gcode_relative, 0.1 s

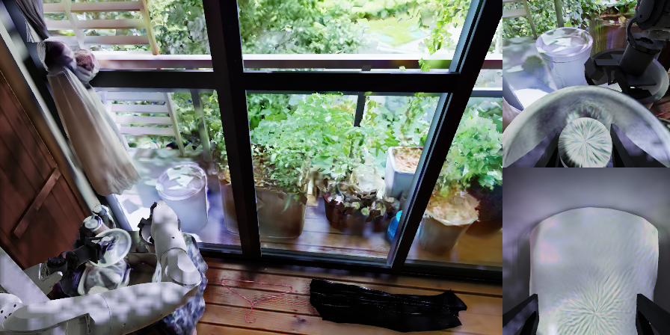R 651 -113 411, 0 22 -98, 100 -4 0, 74. L 493 18 595, 88 -27 -39, -30 -95 0, 40. Camera -215 -782 1713, 72 18 -67, 18 -98 -7

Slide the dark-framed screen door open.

T1 G91 G1 X0.4 Y-0.9 Z15.8 A0.0 B0.0 C0.0 S75.4
T2 G91 G1 X0.0 Y0.0 Z0.0 A0.0 B0.0 C0.0 S0.0
